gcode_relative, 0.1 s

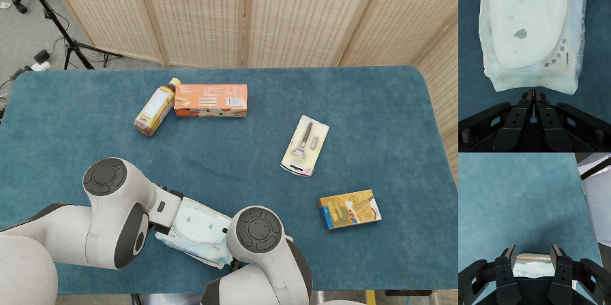R 309 -42 79, 1 4 -100, -96 28 0, 46. L 371 173 81, -1 -5 -100, -96 27 0, 3. Camera 244 -17 867, 37 2 -93, 6 -100 0

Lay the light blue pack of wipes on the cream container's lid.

T1 G91 G1 X-3.2 Y-10.6 Z0.0 A0.0 B0.0 C0.0 S45.9
T2 G91 G1 X2.8 Y10.7 Z0.1 A0.0 B0.0 C0.0 S3.0
